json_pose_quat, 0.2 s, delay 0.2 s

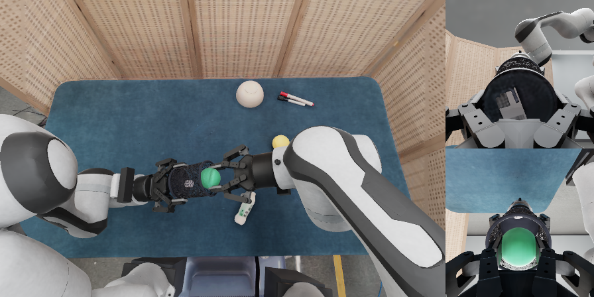R 310 53 312, -11 86 -50, -99 -13 0, 39. L 298 137 267, 12 -86 50, -99 -13 0, 81. Camera 181 18 880, 34 5 -94, 11 -99 -1
{"right": {"position": [0.310, 0.053, 0.312], "rotation": [0.332, -0.649, 0.572, 0.377], "gripper": 0.039}, "left": {"position": [0.298, 0.137, 0.267], "rotation": [0.571, 0.377, -0.328, 0.651], "gripper": 0.081}}

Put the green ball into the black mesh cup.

{"right": {"position": [0.309, 0.053, 0.316], "rotation": [0.332, -0.649, 0.571, 0.377], "gripper": 0.000}, "left": {"gripper": 0.041}}
